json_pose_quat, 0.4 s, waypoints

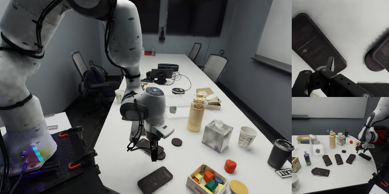R 447 -170 83, 8 4 -100, 57 82 8, 88. Camera 83 -608 653, 52 74 -43, 83 -56 3
{"arm": {"position": [0.447, -0.170, 0.083], "rotation": [0.033, 0.299, 0.953, 0.031], "gripper": 0.088}}

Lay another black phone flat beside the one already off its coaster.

{"arm": {"position": [0.486, -0.088, 0.076], "rotation": [0.075, 0.554, 0.828, 0.036]}}
